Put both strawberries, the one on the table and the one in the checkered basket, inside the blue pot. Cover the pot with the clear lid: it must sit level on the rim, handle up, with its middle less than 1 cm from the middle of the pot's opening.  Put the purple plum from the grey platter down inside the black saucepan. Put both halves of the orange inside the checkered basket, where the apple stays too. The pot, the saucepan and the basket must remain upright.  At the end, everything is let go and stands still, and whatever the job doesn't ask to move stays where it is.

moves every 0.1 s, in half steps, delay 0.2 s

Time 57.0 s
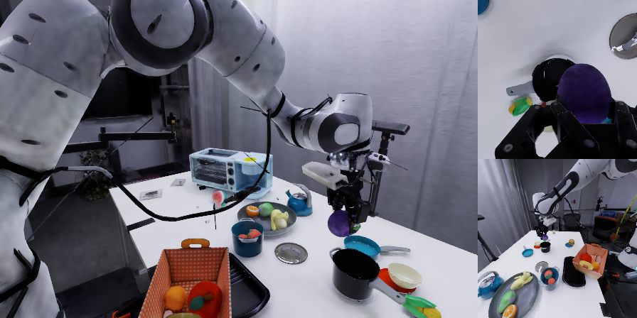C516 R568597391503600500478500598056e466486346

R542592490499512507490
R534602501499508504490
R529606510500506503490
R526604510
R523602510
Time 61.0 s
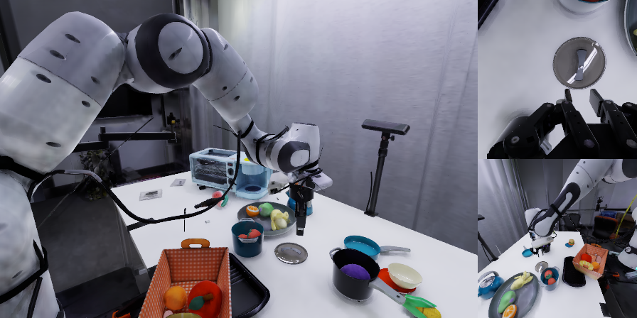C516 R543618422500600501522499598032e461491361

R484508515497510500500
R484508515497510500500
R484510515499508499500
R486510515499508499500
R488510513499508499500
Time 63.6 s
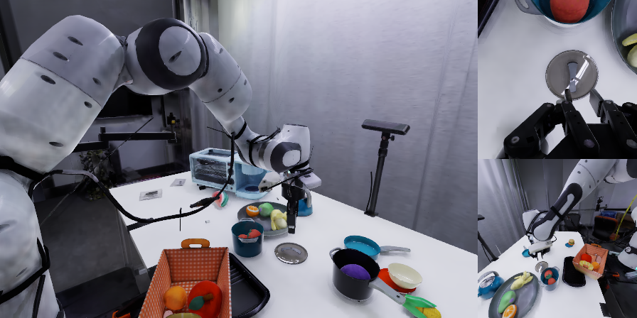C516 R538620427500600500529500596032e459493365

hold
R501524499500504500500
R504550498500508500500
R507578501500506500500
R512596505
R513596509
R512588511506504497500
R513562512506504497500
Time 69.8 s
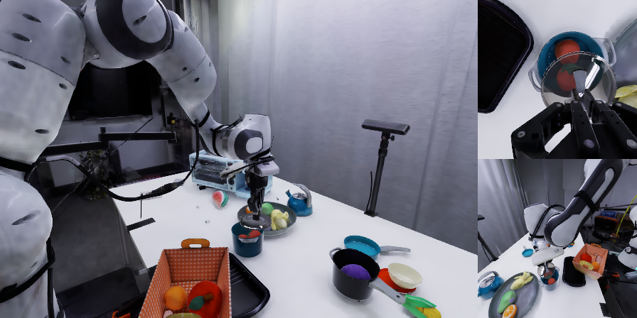C516 R507613435499600498535502594012e444479363

R479516497
R484514499
R489512500
R492510503
R493510505
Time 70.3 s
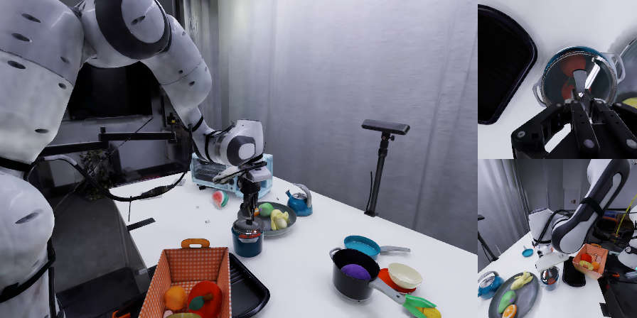C516 R503616434499600498535502594012e443479364

R495512506
R496514507
R496518507
R496520507
R496514507
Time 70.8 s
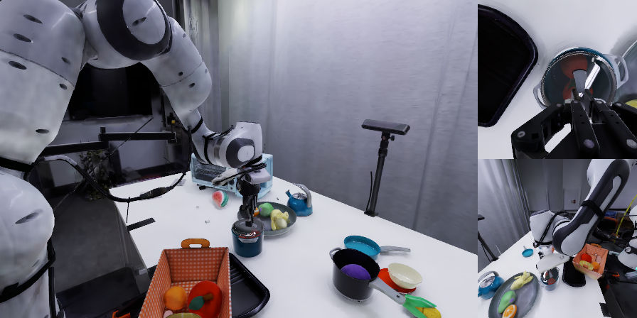C516 R503618434499600498535502594012e443479364

R496510507
R496506507
R496506507
R496506507
R496506507
R496506504
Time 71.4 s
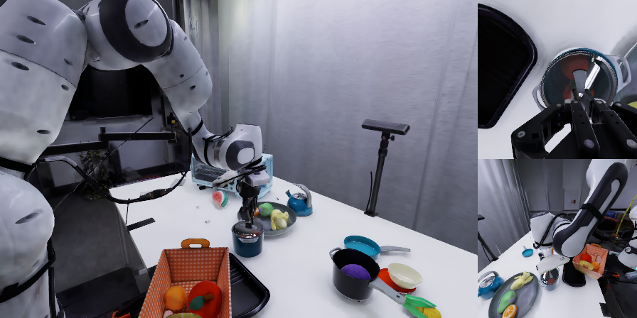C516 R503619434500600498535502594012e443480365

R496506502
R499502501
hold
hold
R500498497501500501520
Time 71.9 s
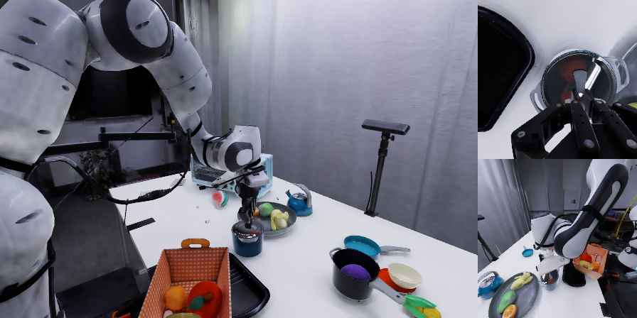C516 R502620435500600500535500594012e443480365

R500498497501500501520
R499496499501500501520
R500496500500500500518
R499468499501500501508
R496442499
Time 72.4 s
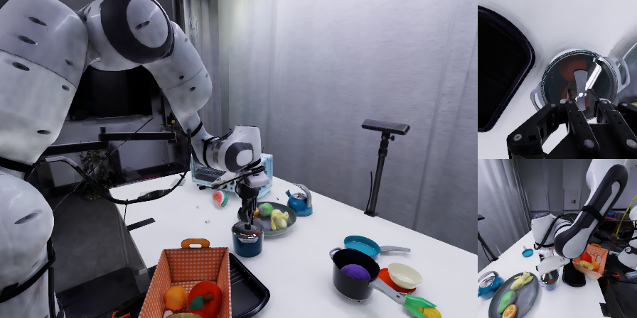C516 R502620434500600500535500594028e443480365

R502434524506500505500
R505432548509502508500
R508450570510502512540
R513470586511500515540
R516490591511498515540
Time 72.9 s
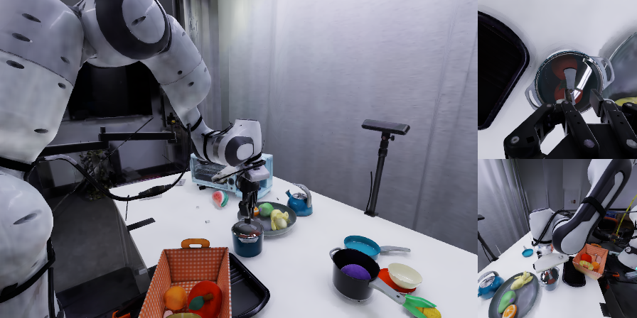C516 R503614439500600503536497593034e443479364

R521508595511496515532
R522518597511496515523
R522522597512494517513
R524518598512494517500
R524516601512494517500
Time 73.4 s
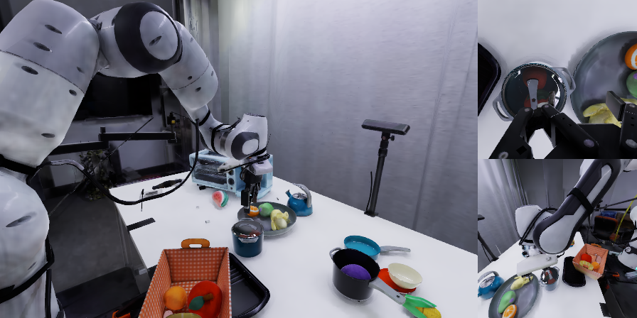C516 R505613454494599511539492592076e447485367

R524512601512494517500
R522512602513494515500
R517508576509494511500
R516508572509494511500
R513506566509494511500
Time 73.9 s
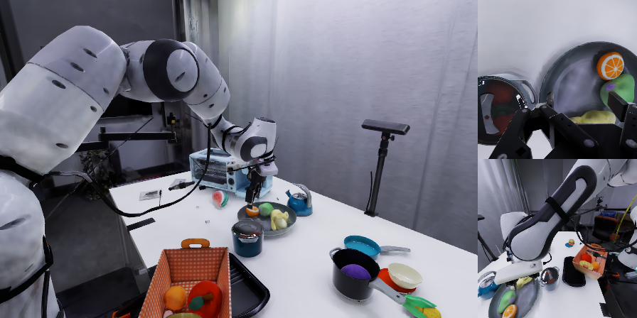C516 R508616471488597519540487591078e453497373

R511504565509494511500
R509502549507494510500
R506502544505494510500
R504500539505492510500
R503498538506492508500
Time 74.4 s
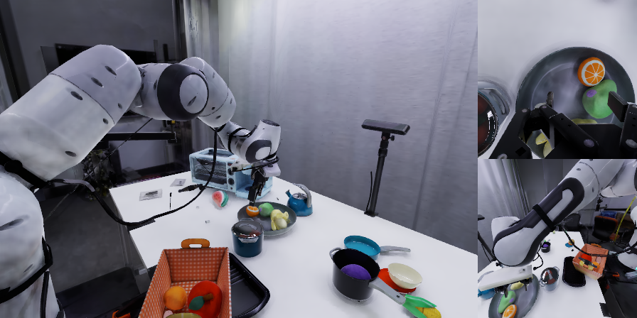C516 R510618479485596523541485590078e456505377

R503498535505494507500
R501498531505494507500
R500498530505494507500
R500498530505494507500
R500496527503494508500
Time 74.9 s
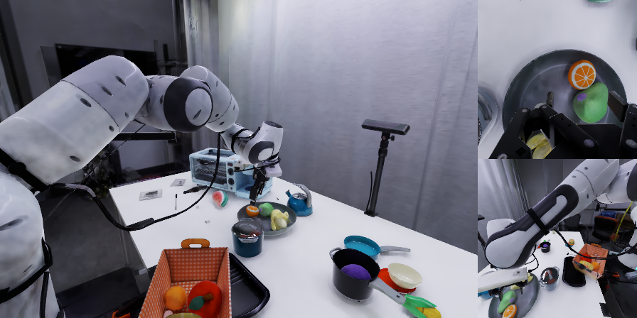C516 R511619484483595525542484589078e458510378

R498496520502494507500
R498494514502494507500
R496494510500494506500
R495492509500494506500
R493492507502494504500
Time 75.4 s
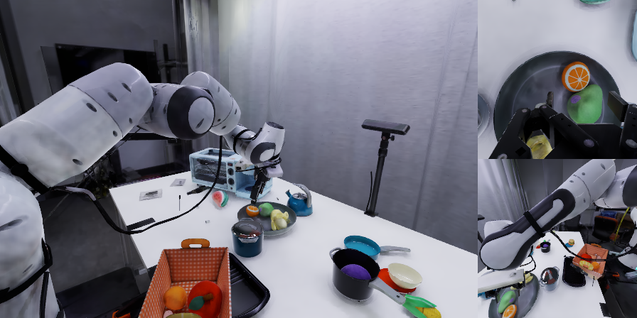C516 R512620487482595526542483589078e458514379

R493492505502494504500
R493494505500494503500
R497496503
hold
hold
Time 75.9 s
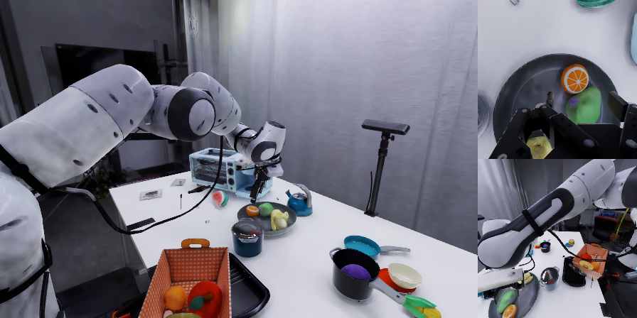C516 R511619488480594526541484590078e459515379

hold
hold
hold
hold
hold
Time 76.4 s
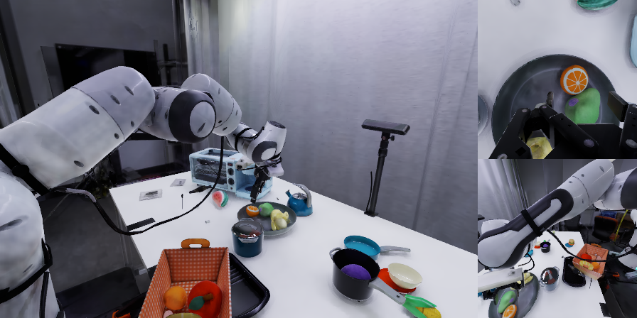C516 R511619488479594526539484590078e459517380

R498524509498500496500
R495548520497500492500
R493574529497500492500
R493594537498502493500
R500574533500504492500
R507568531501504493500
R508560527501506493500
R511544524501506493500
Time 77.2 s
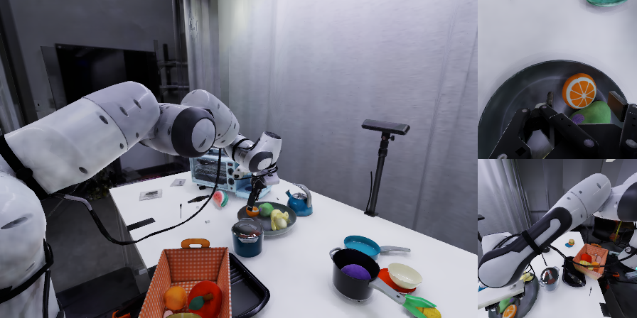C516 R508631491479595525537485591078e458525383

R509532519501506493500
R512520517501506493500
R512512514498506493500
R512506511498506493500
R509504508498506493500
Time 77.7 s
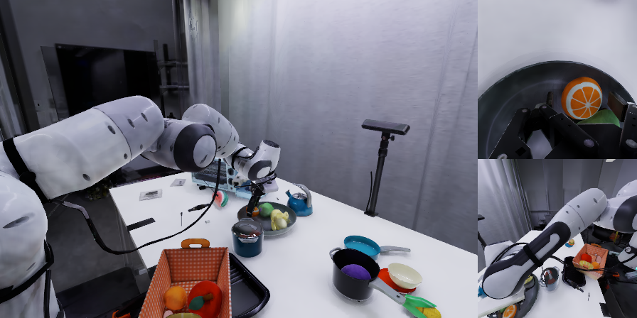C516 R507638493479594525537484591078e457533384

R507502504497506494460
R509500502497506494460
R508500500497506494460
R507500498497504494460
R507500495498504496460
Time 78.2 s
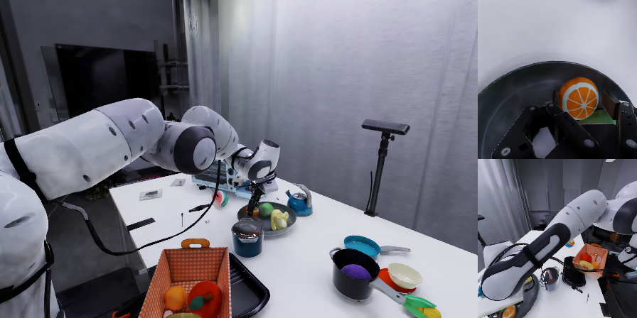C516 R508638494480594526538483591059e457534385

R505500494498504496460
R505500494498504496460
R504500493498504496460
R492474485496506496490
R481446477496508496490
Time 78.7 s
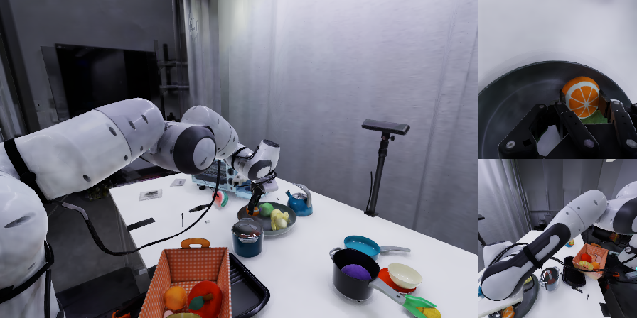C516 R508637495480595526538483591047e457533385

R468424452493514499490
R456408430489520500490
R462426429489516500490
R468448438492512500490
R475474450494508500490
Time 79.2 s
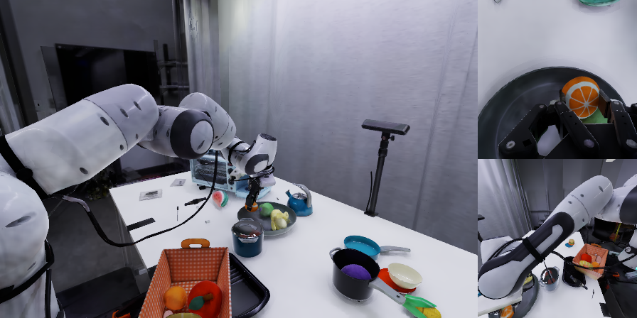C516 R506630493482595526543484589047e456525384

R481490461497506500490
R486498471497506500490
R488496478
R486496479
R482502478
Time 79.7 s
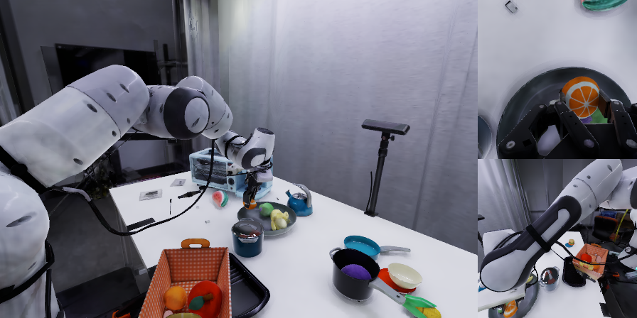C516 R505625489483595525545485588047e455514382

R484510479
R487518485
R491516492
R497512497
R500504503
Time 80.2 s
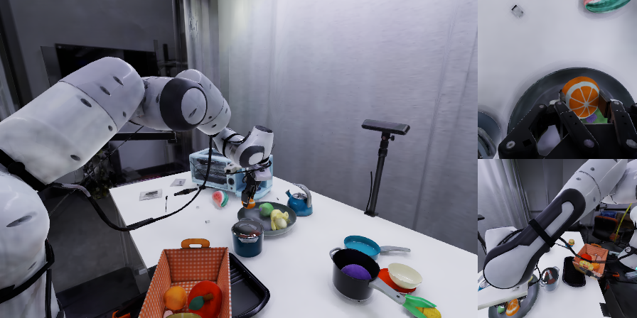C516 R503624486483596524547486587047e454510381

R503500506
R505498507
R505498507
R505498507
R505500507
R503500506
R502502504
R500504503
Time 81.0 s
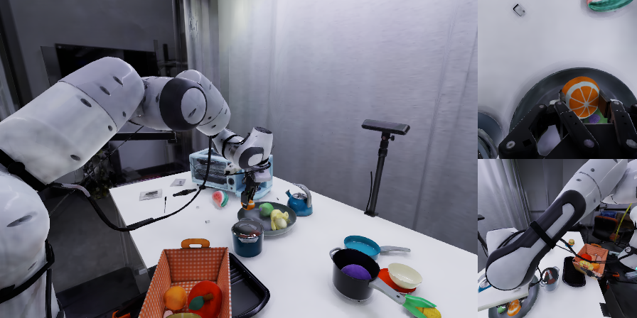C516 R502625486483596524547487587047e454510381

R500506503
R499506501
R495484487499502499490
R489464474497504500490
R481452450496510499490
R473444426493512499490
R464444407491514498490
R460446395491516498490
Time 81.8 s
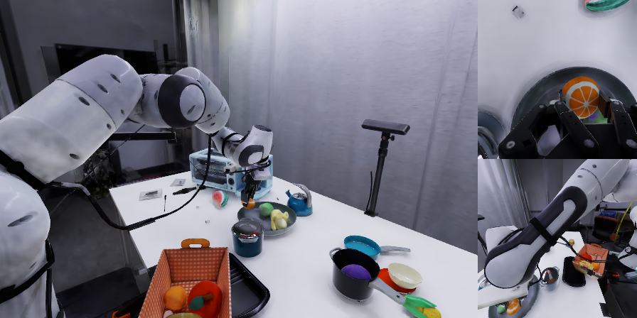C516 R503622485484596524549487586047e453507380

R454450387491516498490
R453454383491516498490
R450456380493516496490
R450456380493516496490
R449454382493516496490
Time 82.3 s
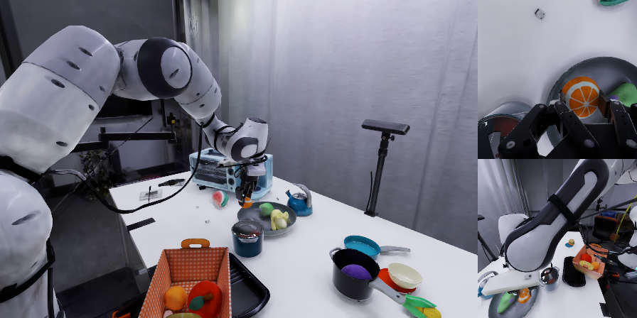C516 R499615471487597520557491582047e448493374

R447454383493516496490
R447454386493516496490
R447454386494516495490
R450454386494514495490
R450456386494514495490
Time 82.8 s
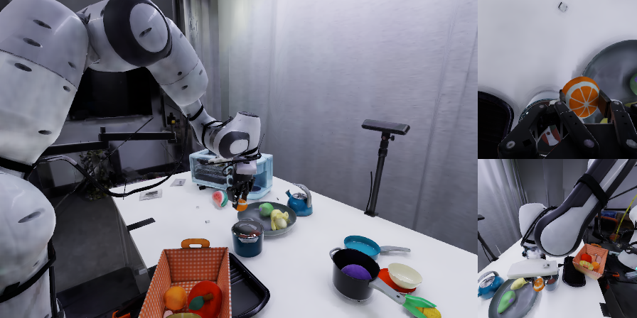C516 R493609455489598517565494576047e441480365

R452456384493512493490
R453456386493512493490
R452456387493512493490
R450456389493512493490
R452456390493512493490
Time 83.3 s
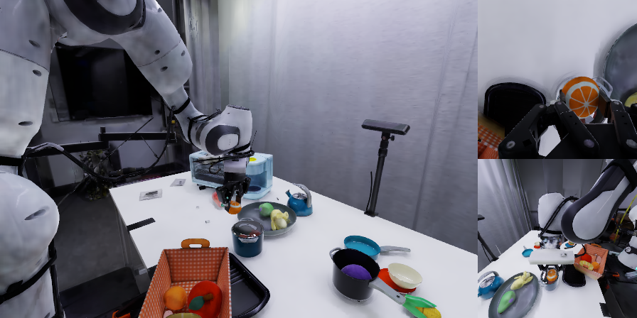C516 R487603436492599513574497568047e433469353

R453456391494512492490
R453456391494512492490
R452456393494510492490
R452456393495510493490
R450456394494510495490
